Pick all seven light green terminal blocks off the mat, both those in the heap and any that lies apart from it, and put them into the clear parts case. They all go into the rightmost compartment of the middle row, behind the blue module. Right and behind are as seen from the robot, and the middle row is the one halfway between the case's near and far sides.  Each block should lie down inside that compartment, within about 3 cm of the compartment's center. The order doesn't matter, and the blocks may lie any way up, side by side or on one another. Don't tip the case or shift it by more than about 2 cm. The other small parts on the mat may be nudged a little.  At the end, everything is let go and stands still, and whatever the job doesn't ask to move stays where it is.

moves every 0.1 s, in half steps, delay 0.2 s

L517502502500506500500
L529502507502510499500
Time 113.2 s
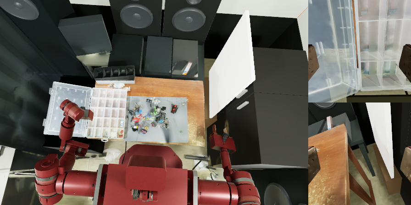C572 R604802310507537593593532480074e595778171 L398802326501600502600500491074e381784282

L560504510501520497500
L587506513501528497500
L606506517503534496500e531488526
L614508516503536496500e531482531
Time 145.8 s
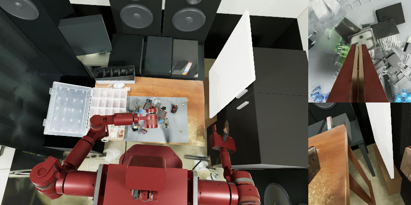C572 R604802310507537593593532480074e595778171 L510824344514595528589500455000e430751307

L499502503
L500504500
L500504500
L500504500
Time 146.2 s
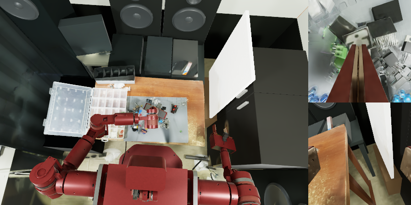C572 R604802310507537593593532480074e595778171 L511824343514595527589500454000e431750308

L500504500
L500504500
L500504500e501490506
L500506500e499488507
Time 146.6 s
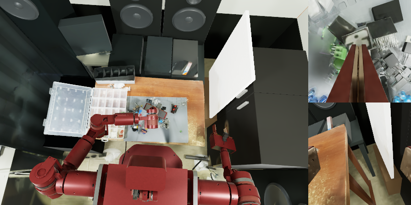C572 R604802310507537593593532480074e595778171 L511825343514595527589500454000e431750308

L500500500
L500500500
hold
hold
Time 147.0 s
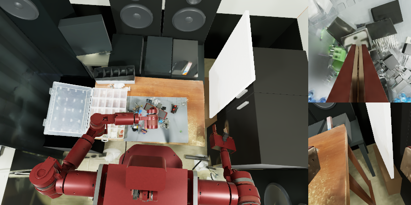C572 R604802310507537593593532480074e595778171 L511825343514595528589500454000e431748309

L494502497
L488502495
L492502498
L490502499
L489500497
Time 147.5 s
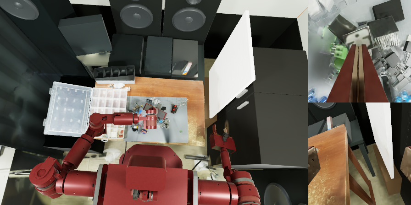C572 R604802310507537593593532480074e595778171 L510825343515595528589499454000e429748309

L489502497
L489502497
L491502496
L490502499
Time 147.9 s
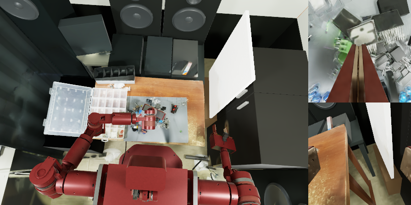C572 R604802310507537593593532480074e595778171 L509825342515595528588499453000e427749310

L492500498e492492507
L495500498e497490506
L496502500
L495502498
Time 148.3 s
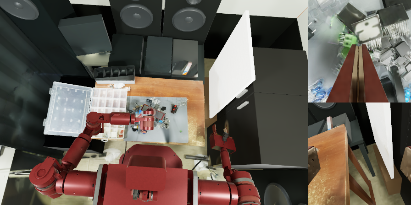C572 R604802310507537593593532480074e595778171 L507825342515595528589499454000e426748311

L494500497
L493502499
L493502499
L495500498
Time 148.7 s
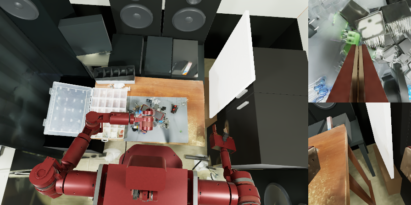C572 R604802310507537593593532480074e595778171 L506825341515595528589499453000e425748311

L495500498
L497496499
L500490500
L500492500
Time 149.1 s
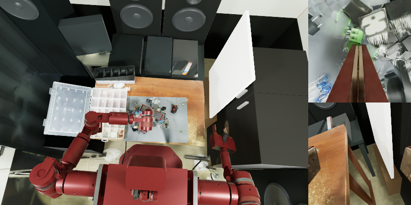C572 R604802310507537593593532480074e595778171 L505825341515595528589499454000e424748312

hold
hold
hold
L500488500
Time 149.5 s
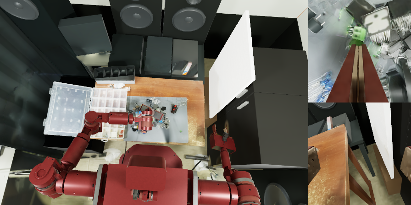C572 R604802310507537593593532480074e595778171 L505825341514595527589500454000e424748312

L500474500
L497472499491520509533
L495478496485538518533
L496486497482540517513
L499496494481544515500
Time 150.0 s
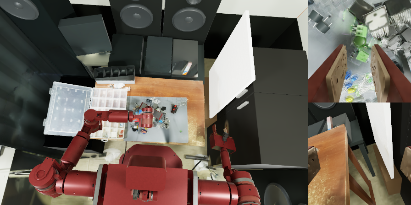C572 R604802310507537593593532480074e595778171 L503821341512597522583503445027e425744313

L497504495480544513500
L497510495479542512500
L500520496488522507500
L503528496495506503500
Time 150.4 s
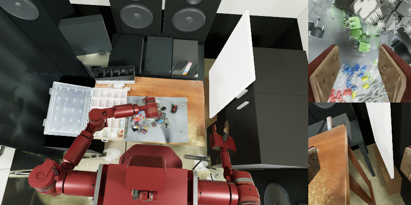C572 R604802310507537593593532480074e595778171 L502821340504600505559501420034e432739312

L501518497
L500504500
hold
hold
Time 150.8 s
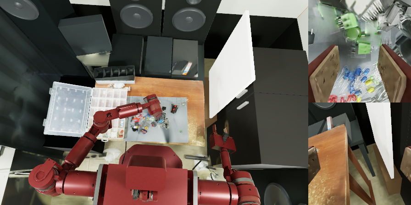C572 R604802310507537593593532480074e595778171 L502824340502600500554499416034e437740309

L501502497500500500490
L500504496500500500490
L499504498
L499504498
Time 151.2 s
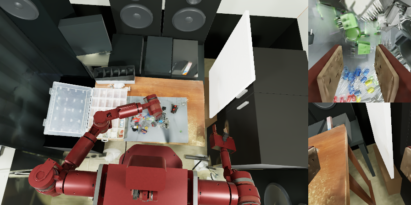C572 R604802310507537593593532480074e595778171 L502824340502600500554499416026e437740309

hold
L500504500
L500504500
L500504500e498490505
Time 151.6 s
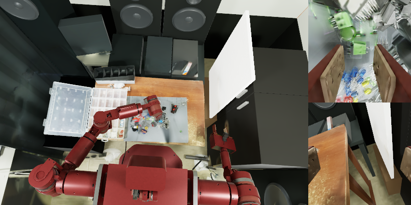C572 R604802310507537593593532480074e595778171 L503825339502600500554499416025e437740309

L500504500e500490504
L501502502
L500506500
L500506500
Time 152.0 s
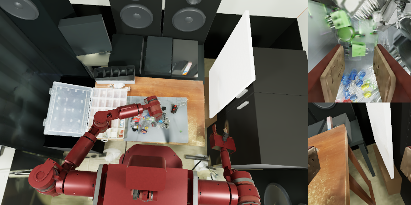C572 R604802310507537593593532480074e595778171 L502826339502600500554499416025e437739309

hold
hold
hold
L500500500500500500476
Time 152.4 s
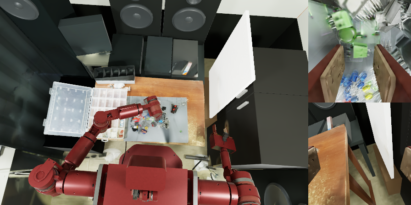C572 R604802310507537593593532480074e595778171 L502827339502600500554499416025e437740309

L500500500500500500476
L500500500500500500491
L500500500500500500491
L500502500500500500491
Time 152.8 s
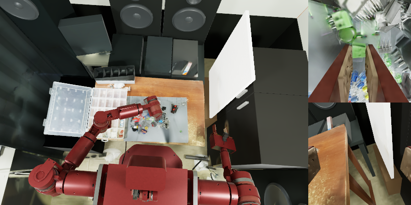C572 R604802310507537593593532480074e595778171 L502827339502600500554499416010e437740309

hold
hold
hold
L500498500
L499496498
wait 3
L500482500
L500462500
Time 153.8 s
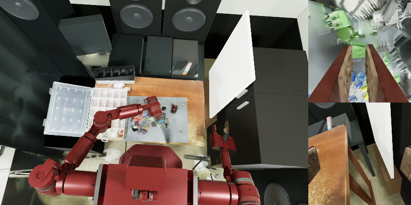C572 R604802310507537593593532480074e595778171 L503827338502600500554499416010e437740309

L471436502500512500491
L444420502501524502491
L407446502501538502491
L377474505503548501491
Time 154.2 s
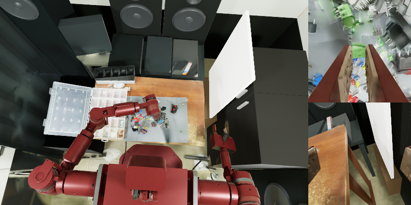C572 R604802310507537593593532480074e595778171 L501819338502600500550499414010e433736313

L364488503501550502491
L366490502501550502491
L372498505501538502491e379520497
L384504501501530502491e391526485
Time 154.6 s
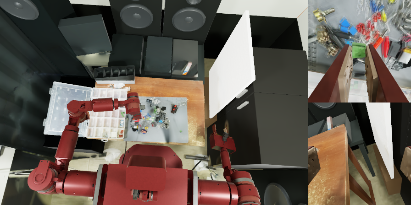C572 R604802310507537593593532480074e595778171 L473811338501600500513500401010e405733321

L415512499499514503491
L445512501
L475506500
L493502499
